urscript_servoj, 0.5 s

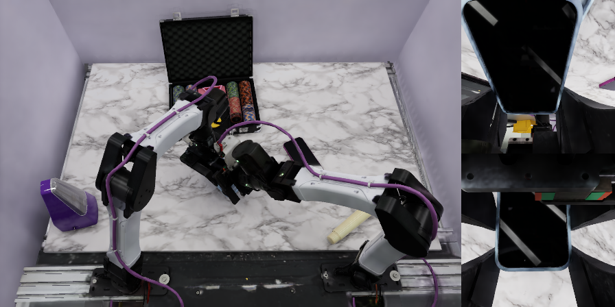R joints 54 92 56 -8 5 3, 247 28 88, 47 54 -70, 76 -65 0, 75. L joints -31 114 94 -72 13 -79, 274 58 93, -16 -17 -97, 75 -66 -1, 75. Camera -162 45 954, 50 -1 -87, -2 -100 0
servoj([0.9489, 1.6144, 0.9861, -0.1482, 0.0834, 0.0542]) # right
rq_move(35) # right
servoj([-0.5374, 1.9921, 1.6342, -1.2539, 0.2294, -1.3862]) # left
rq_move(33) # left

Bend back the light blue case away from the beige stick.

servoj([0.9623, 1.6053, 0.4630, 0.8657, 0.0982, 0.0104]) # right
rq_move(77) # right
servoj([-0.5386, 1.9922, 1.6280, -1.2522, 0.2457, -1.3832]) # left
rq_move(76) # left
